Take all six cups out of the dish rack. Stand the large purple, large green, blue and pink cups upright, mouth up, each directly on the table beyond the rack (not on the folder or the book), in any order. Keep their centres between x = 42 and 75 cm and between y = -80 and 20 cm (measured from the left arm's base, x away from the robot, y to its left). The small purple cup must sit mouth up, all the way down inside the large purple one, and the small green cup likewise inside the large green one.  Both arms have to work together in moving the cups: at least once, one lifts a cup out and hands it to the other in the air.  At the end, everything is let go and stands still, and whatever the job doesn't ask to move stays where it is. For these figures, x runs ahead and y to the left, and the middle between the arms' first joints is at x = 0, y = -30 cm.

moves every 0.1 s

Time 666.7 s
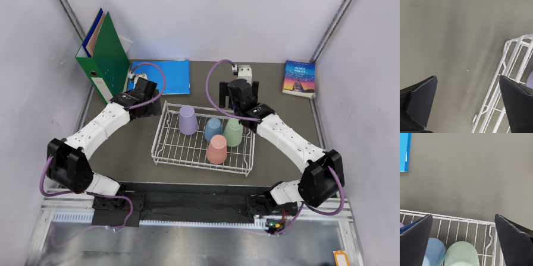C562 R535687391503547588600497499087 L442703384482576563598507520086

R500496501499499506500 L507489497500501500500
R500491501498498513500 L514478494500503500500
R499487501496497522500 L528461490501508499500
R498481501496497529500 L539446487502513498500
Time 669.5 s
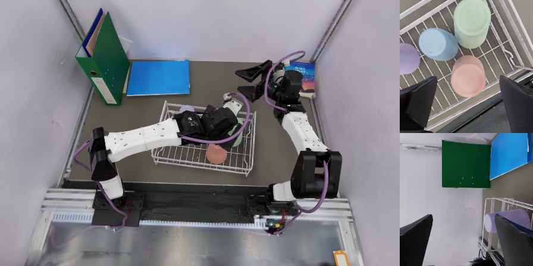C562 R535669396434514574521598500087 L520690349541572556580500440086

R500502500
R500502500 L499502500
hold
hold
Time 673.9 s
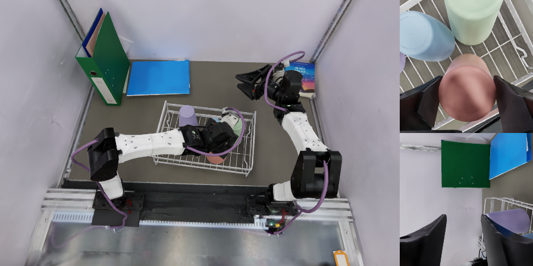C562 R535670396434514574521598500046 L520708349541572556580501440070

R500500500500500500476 L500500500500500500460
R500500500500500500481 L500500500500500500460
R500500500500500500492 L500500500500500500460
hold
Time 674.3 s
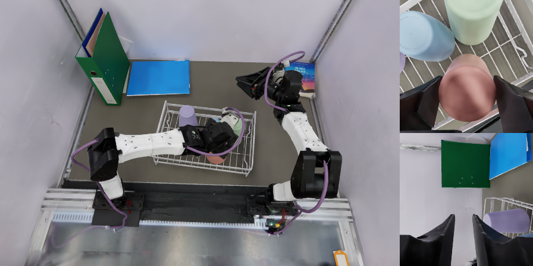C562 R535670396434514574521598500025 L520708349541572555580501440070

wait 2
R503499500 L497489499499500502490
R506499500 L494477498499500503490
R509497501 L493456497499500504490
R511496501500499501500 L494438498499499503490
R510493502 L495424498
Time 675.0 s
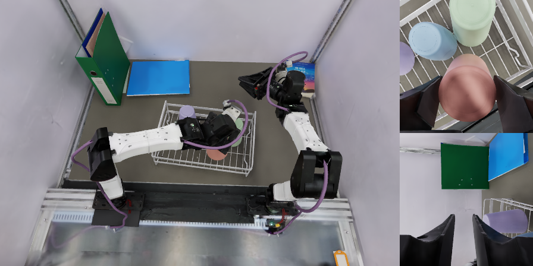C562 R538670396435514574520598499025 L520694349542572556580500440070

R510489502 L494421498499500503490
R507485505501498502500 L493437505496499499490
R506480508501498502500 L492458512494498497490
R502475511502498503500 L489487521490496490490
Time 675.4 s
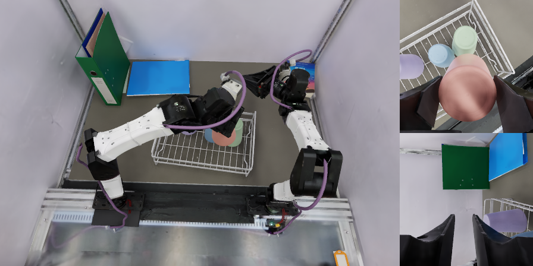C562 R541668397434514574519598498025 L520666351550566557580491440070

R498474512501498503500 L489499531487494482490
R494475512500498504500 L488502535486492473490
R491476512500498504500 L490489535487492464490
R488478511500499504500 L495476535490491458490
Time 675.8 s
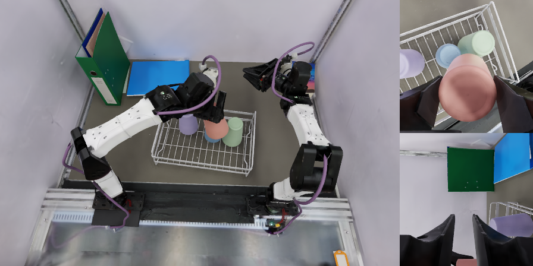C562 R541663401434512574517599499025 L511672363553566553583470453070

R484479510500499504500 L499469536491492455490
R481480509500499503500 L501472538491492455490
R482481510500499503500 L501477539491493455490
R484482510500501503500 L499478539491493455490
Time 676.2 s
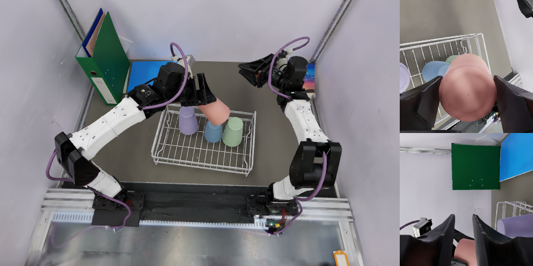C562 R536660403431511572515599499025 L506670376566550555572438470070

R485484510500501503500 L497475538492493455490
R484486509500502503500 L496470538493493455490
R485485509500502503500 L494467538494493454490
R485486508501502503500 L492467538494493454490
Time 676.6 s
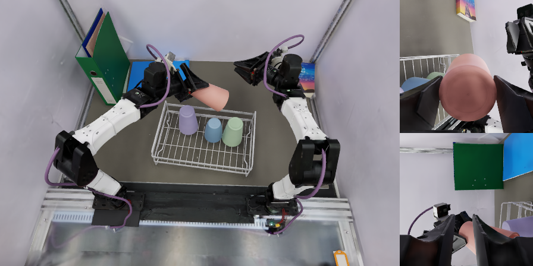C562 R532659404431511571513599497025 L501670389573532560548413487070

R486485507501502503500 L490470539494493455490
R487486507502502503500 L490476538494493459490
R487485507502502502500 L491486538493494462490
R488484507503501502500 L492495535493496472490
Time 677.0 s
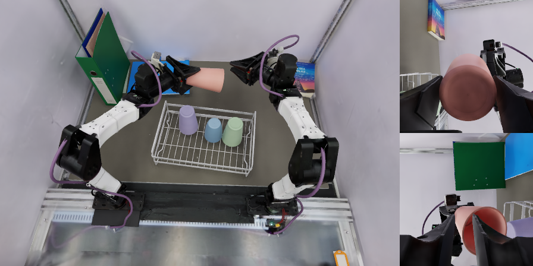C562 R528659405431512571512599495025 L496666401574511567516401499070

R489484506504501502500 L491498533495498479490
R492485505503502502500 L494496522498500487490
R494485505503502502500 L498493512500501491490
R496485505504502501500 L503491505502502494490
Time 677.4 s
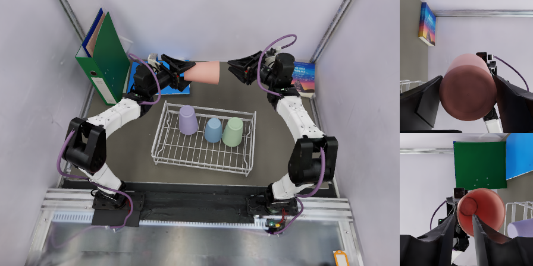C562 R527659405431512571511599495025 L493667407572507569505400505070

R497485505504501501500 L504492503502502495490
R497485504504501501500 L504494503502502496490
R496485504504501501500 L504495503502502497490
R497487503504501501500 L504497504502502497490
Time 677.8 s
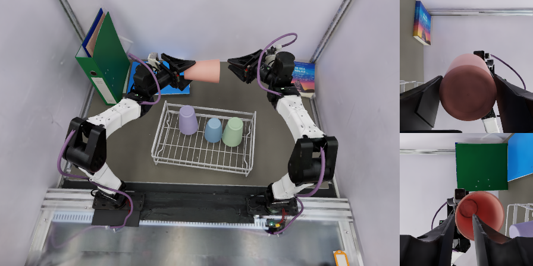C562 R526657406431510572511599497025 L494666407573504568502400503070

R497492502 L503499504
R499496502 L501497503
R500499502 L500495501
L499493500
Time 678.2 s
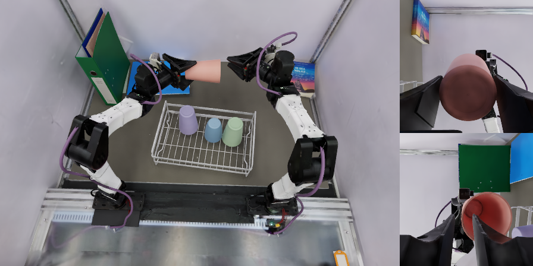C562 R526656406432509573511599498025 L495666408574503567501400503070

L499495500
L499498500
hold
hold
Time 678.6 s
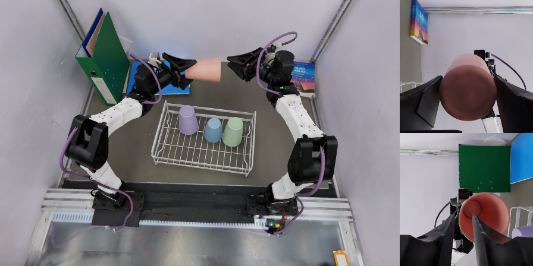C562 R526656407432508573511599499025 L495666408574502567500400502070

R491500501500500500510
R484500502500500500510
R481500503500500500508
R483500503
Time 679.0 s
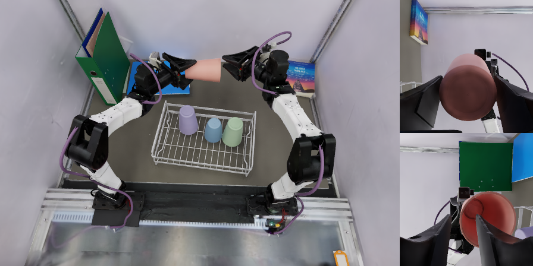C562 R521656407431508572511599499035 L495666408574502567500400502070

R488500504
R491500503
R492499503
R495500502
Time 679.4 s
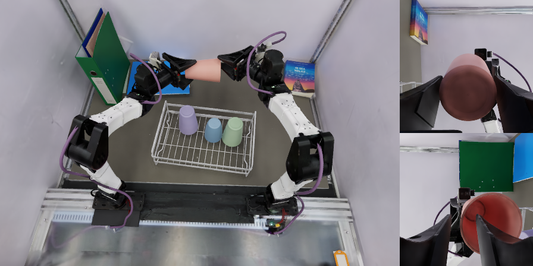C562 R517655407431508572511599499035 L495666408574502567500400502070

R495500502
R494500502
R492500502
R494500501
